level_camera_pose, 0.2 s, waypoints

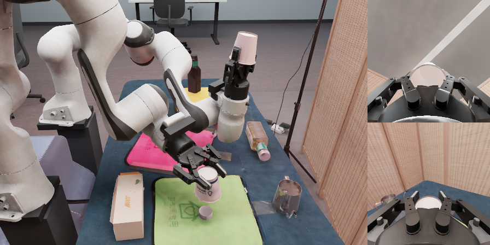R 79 491 527, 67 24 -70, -73 7 -68, 50. L 174 232 792, 5 -100 -4, -67 0 -74, 63. Camera 659, 0 52 85, 100 0 0
R520623382567524430427507432050 L543558448505400496433500426063

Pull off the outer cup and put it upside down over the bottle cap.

R519622382567524430427507432051 L544558448505400496433500426063
